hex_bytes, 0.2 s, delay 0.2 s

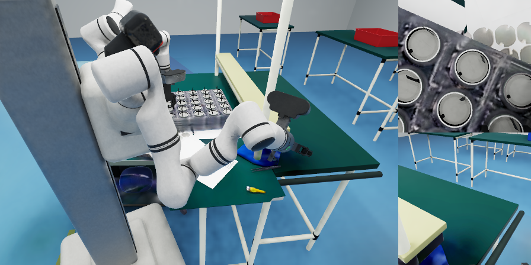R 294 425 525, 59 58 56, 69 0 -72, 62. L -158 537 982, 0 100 0, -85 0 -53, 47. Camera 629, 0 58 82, 100 0 0

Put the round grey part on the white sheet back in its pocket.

8008008008008008000008008008007FD80380B008
